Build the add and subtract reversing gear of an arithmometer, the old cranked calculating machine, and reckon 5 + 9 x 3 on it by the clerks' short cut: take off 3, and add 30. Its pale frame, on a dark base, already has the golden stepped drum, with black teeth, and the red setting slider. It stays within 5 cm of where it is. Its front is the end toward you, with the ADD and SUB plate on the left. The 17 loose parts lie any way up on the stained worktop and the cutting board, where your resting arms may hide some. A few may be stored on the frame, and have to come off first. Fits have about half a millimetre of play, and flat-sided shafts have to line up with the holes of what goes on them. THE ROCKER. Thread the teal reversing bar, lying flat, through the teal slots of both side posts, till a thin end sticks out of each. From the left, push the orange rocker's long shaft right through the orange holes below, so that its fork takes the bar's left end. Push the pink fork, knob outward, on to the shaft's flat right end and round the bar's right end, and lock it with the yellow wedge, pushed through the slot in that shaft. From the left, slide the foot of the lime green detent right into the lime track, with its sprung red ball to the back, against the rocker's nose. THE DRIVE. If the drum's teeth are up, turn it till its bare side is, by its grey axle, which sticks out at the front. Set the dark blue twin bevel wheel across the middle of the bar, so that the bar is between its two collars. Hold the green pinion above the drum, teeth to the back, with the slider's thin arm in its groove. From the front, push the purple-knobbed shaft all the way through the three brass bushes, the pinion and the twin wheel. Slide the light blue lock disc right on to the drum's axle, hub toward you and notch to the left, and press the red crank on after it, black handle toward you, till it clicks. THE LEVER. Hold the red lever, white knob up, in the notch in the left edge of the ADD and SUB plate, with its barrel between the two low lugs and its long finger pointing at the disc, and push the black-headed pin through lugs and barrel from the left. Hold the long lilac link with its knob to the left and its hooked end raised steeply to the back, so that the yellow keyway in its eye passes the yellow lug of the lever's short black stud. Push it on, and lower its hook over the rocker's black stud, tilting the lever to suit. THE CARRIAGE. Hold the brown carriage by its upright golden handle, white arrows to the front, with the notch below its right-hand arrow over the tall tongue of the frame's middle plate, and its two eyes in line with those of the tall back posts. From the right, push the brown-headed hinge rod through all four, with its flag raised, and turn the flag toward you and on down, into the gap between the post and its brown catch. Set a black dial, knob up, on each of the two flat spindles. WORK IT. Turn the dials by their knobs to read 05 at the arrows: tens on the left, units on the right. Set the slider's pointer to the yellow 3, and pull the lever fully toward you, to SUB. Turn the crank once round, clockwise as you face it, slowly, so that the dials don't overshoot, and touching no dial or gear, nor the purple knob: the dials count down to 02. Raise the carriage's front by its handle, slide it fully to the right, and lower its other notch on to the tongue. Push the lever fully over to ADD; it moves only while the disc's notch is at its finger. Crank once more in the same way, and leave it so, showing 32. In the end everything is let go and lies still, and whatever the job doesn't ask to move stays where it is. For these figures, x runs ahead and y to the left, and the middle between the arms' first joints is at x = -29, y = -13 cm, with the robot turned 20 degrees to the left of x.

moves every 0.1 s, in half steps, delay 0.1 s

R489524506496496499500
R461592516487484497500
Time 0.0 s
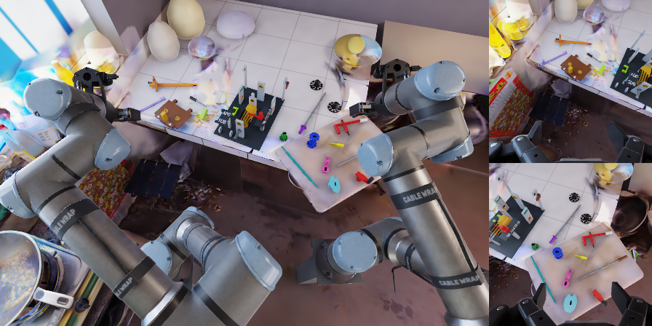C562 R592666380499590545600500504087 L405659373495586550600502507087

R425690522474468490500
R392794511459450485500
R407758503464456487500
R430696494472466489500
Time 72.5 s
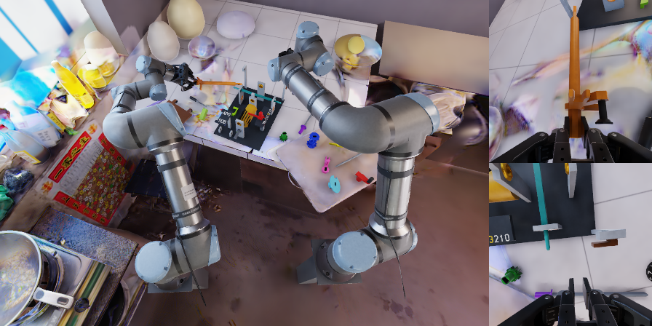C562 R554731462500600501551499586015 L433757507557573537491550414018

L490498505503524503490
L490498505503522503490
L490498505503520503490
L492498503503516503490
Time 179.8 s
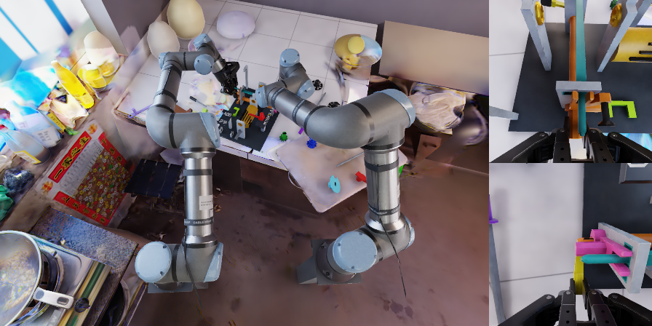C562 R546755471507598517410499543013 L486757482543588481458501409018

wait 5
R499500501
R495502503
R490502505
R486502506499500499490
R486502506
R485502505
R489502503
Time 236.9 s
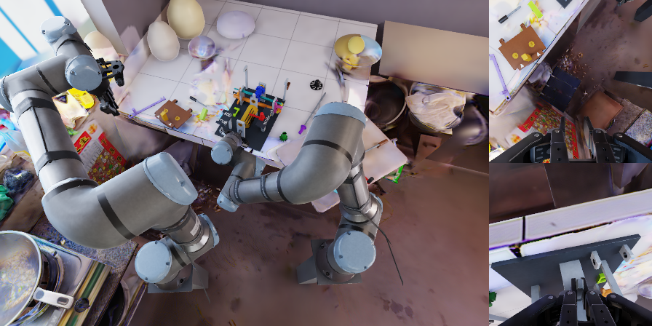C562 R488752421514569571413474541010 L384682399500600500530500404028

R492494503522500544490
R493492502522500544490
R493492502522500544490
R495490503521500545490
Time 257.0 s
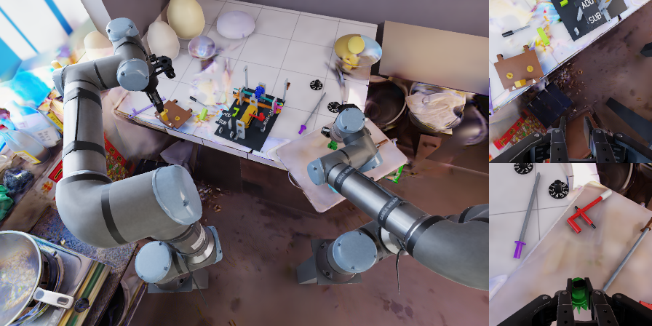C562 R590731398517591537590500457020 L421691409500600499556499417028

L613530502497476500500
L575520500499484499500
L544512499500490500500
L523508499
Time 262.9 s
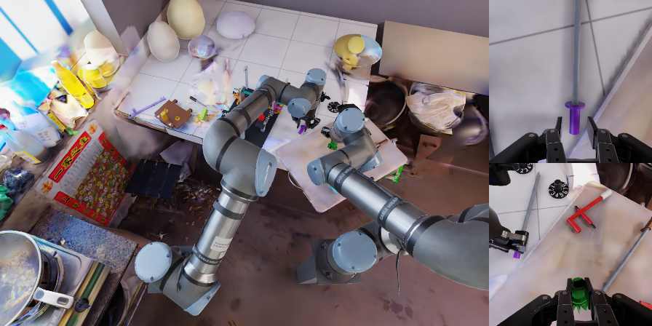C562 R590731398517591537590500457020 L564761433500600497585498447037

L501518499499500499463
L501512499499500499463
L501510499499500501463
L500508497
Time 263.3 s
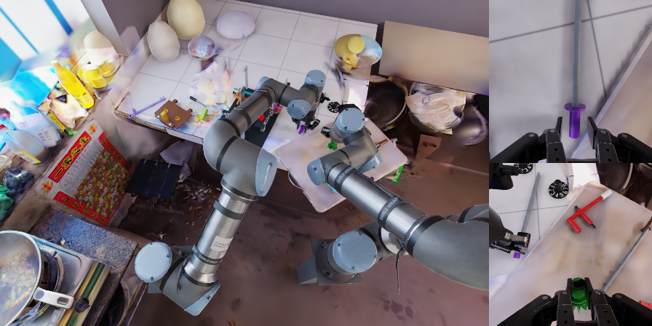C562 R590731398517591537590500457020 L564762433500600497585498447029

L499508499499500501478
L499506499500500500486
L499506499500500500486
L500506500500500500486
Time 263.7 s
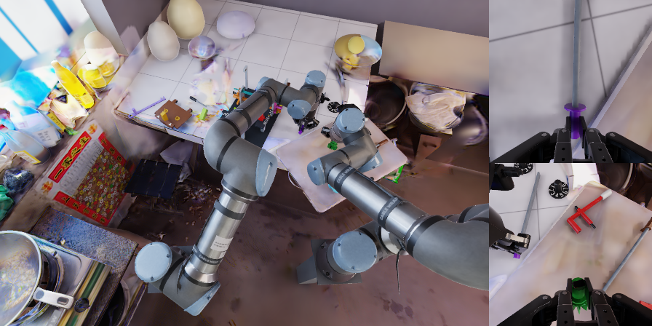C562 R590731398517591537590500457020 L564763433500600496585498447014

L500504500
hold
hold
hold
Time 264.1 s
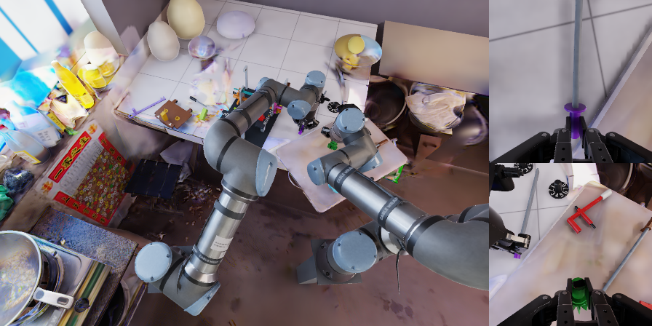C562 R590731398517591537590500457020 L564763433500600496585498447014

L500490500
L500478500
L500466500
L500464500
L501456501
L501450501
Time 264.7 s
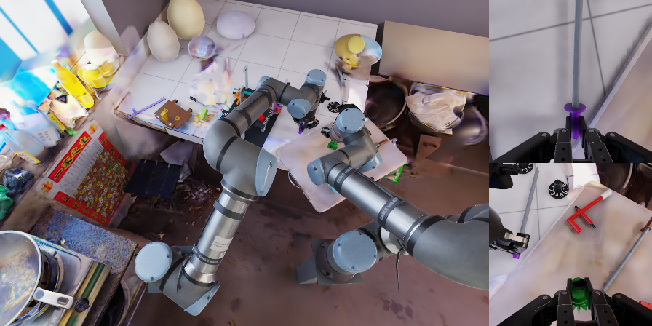C562 R590731398517591537590500457020 L564761433500600496585498447014

L501448501
L501452501
L501450501
L501448501
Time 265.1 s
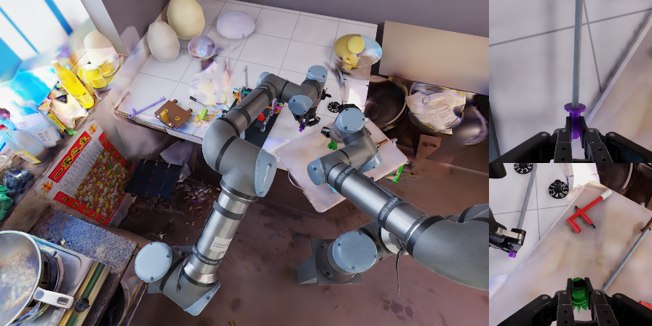C562 R590731398517591537590500457020 L564756433500600496585498447014

L501446501
L501452501
L501462501
L501474501
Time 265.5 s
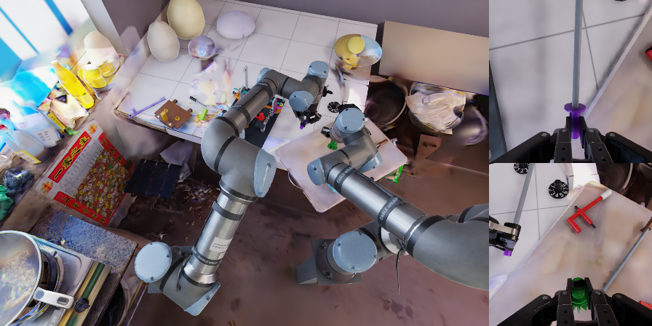C562 R590731398517591537590500457020 L564751433500600496585498447014

L501482501
L501488501
L500490500
L500494500
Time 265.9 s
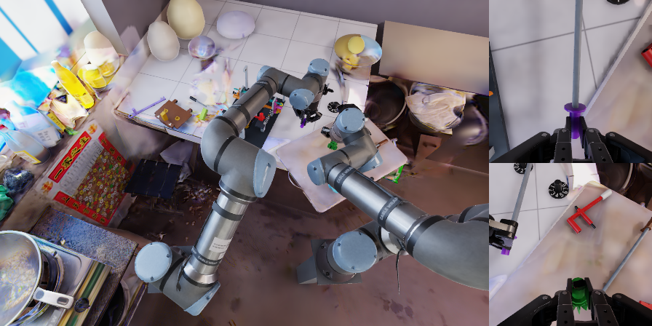C562 R590731398517591537590500457020 L564749433500600496585498447014

hold
hold
hold
L500504500
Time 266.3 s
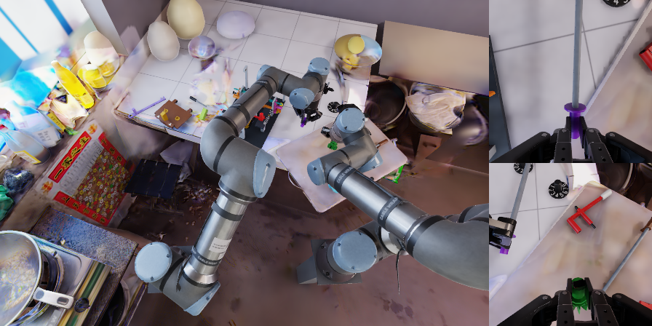C562 R590731398517591537590500457020 L564748433500600496585498447014

L500504500
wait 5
L484498497497502500490
L441484485487504502490
L379462462476506503490
L307432431463508502490
L248406389450510499490
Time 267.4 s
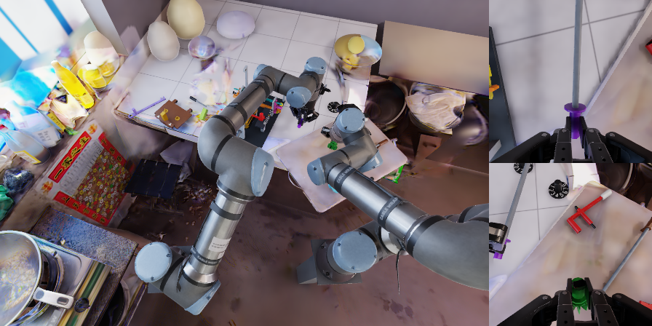C562 R590731398517591537590500457020 L558747431499600492584496446014

L289420401457508497490
L266408362450510493490
L332432391464506492490
L308420351455506487490
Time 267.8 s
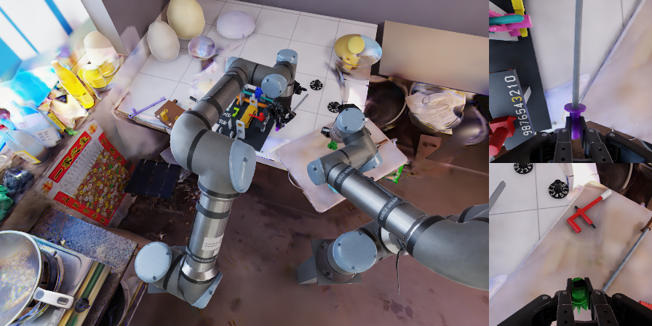C562 R590731398517591537590500457020 L531738419499596473582485444014

L298410312451504480490
L336426341459504483490
L336420314456502477490
L354424309457500476490
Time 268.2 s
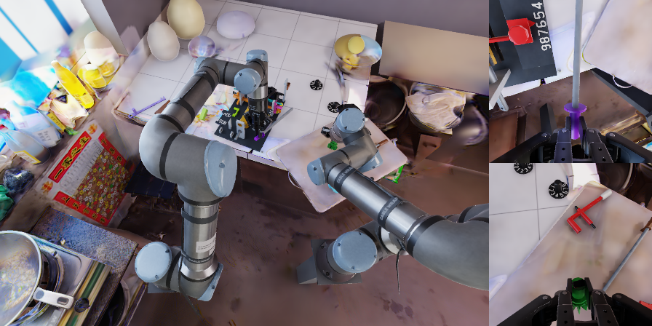C562 R590731398517591537590500457020 L508729400503589456579470446014

L371430311462498474490
L401442340469498478490
L435460389478498483490
L463476433488498489490
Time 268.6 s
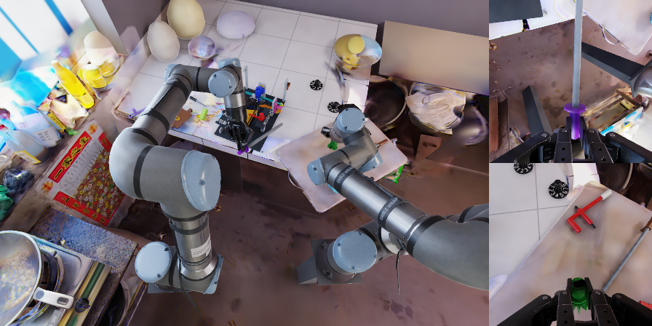C562 R590731398517591537590500457020 L492721379512580442576455453014

L481486464493498493490
L492492482
L495496490
L497496495
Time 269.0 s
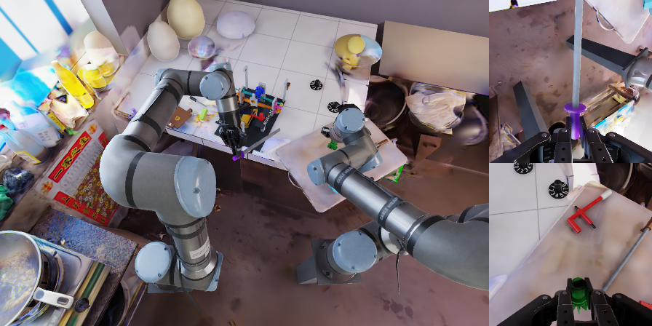C562 R590731398517591537590500457020 L489719373515577438574450455014

L498498496
L499498499
hold
hold
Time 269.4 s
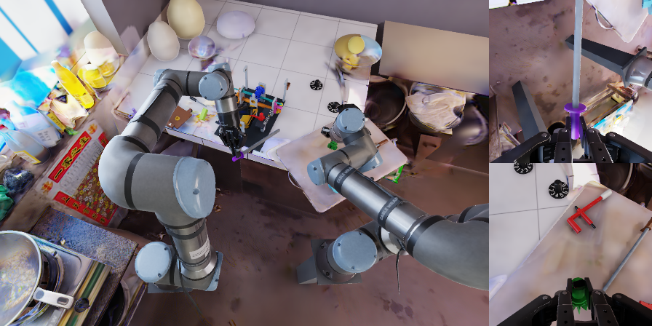C562 R590731398517591537590500457020 L489718373515577438574450456014

L496506502499500499490
L481518497493500493490
L458538490482498484490
L432560480471494472490
L410578469463488457490
L395588455457482443490
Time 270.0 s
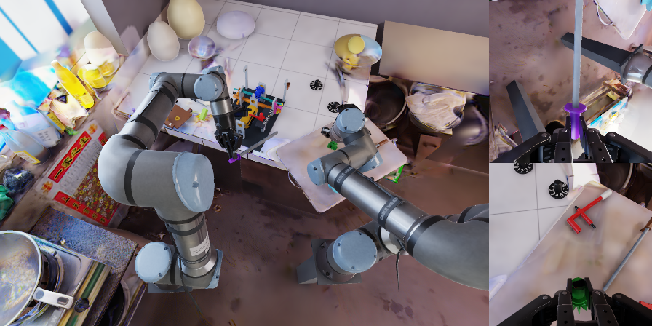C562 R590731398517591537590500457020 L484722372520572434571443459014

L389590444456474429490
L390584437458466417490
L398572434464458412490
L410558433472450408490
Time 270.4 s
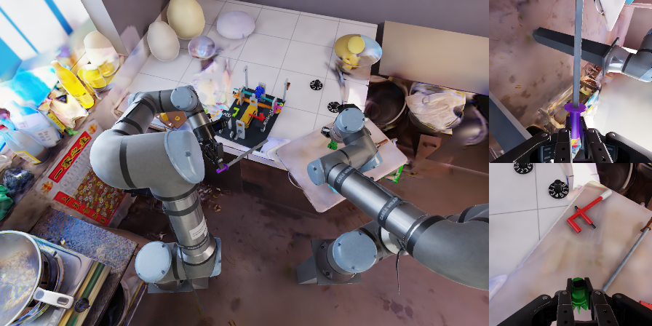C562 R590731398517591537590500457020 L473731367540554426559423475014

L423542439479444409490
L437526447486442416490
L451514459491444425490
L463506470496450438490
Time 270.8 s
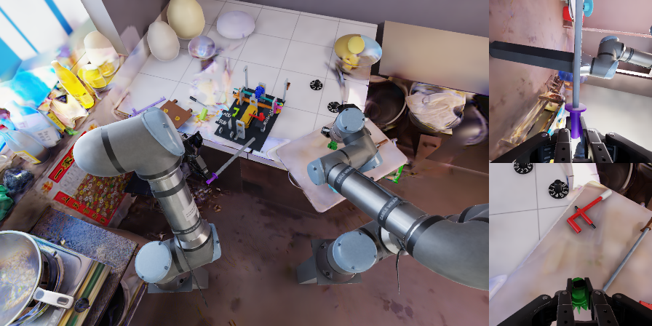C562 R590731398517591537590500457020 L461738358573521435525403496014

L475502480499460453490
L484500488500474470490
L493500493499484483490
L496500496499492492490
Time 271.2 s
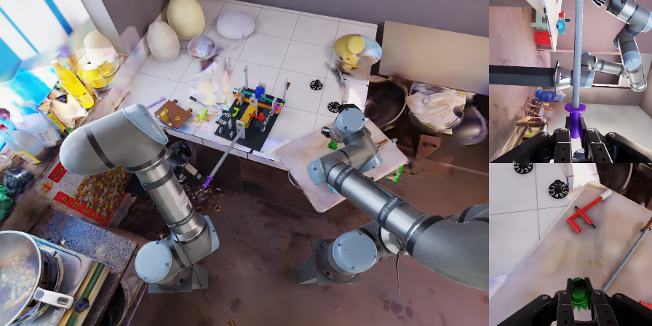C562 R590731398517591537590500457020 L458739355586504448504400499014

hold
hold
R496500502
R492498506500494497490
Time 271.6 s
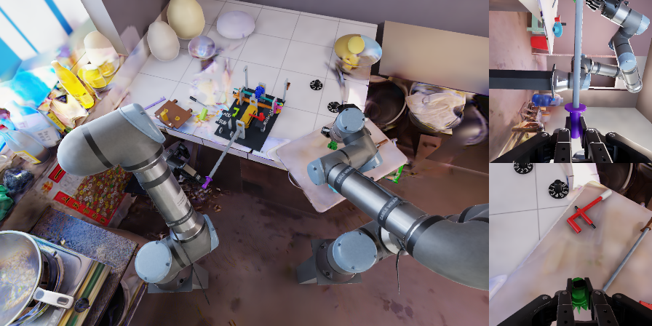C562 R590731398517591537590500457020 L457739355587501451501400500014

R482496514500486494490
R472490523498474490490
R458486535496464486490
R445482544495452482490
